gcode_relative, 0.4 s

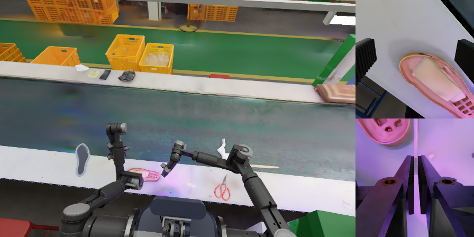R 398 106 122, 11 21 -97, 84 -54 -3, 4. L 458 424 179, -3 4 -100, 67 -74 -5, 75. Camera -84 0 1301, 64 4 -77, 9 -100 2

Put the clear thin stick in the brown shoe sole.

T1 G91 G1 X4.6 Y35.0 Z4.1 A1.8 B-1.4 C13.6 S0.4
